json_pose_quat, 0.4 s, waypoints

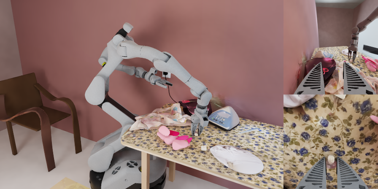R 523 -328 19, -6 24 -97, -96 -26 0, 34. L 338 102 229, 77 -61 -17, -62 -78 0, 66. Base. Camera 252 -1925 887, -6 94 -34, 100 7 0
{"right": {"position": [0.523, -0.328, 0.019], "rotation": [0.075, -0.789, 0.602, 0.098], "gripper": 0.034}, "left": {"position": [0.338, 0.102, 0.229], "rotation": [0.211, 0.723, -0.253, 0.607], "gripper": 0.066}, "base": [0.000, 0.000, 0.000]}

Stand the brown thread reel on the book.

{"right": {"position": [0.525, -0.332, 0.079], "rotation": [0.021, -0.792, 0.610, 0.026], "gripper": 0.028}, "left": {"gripper": 0.067}}
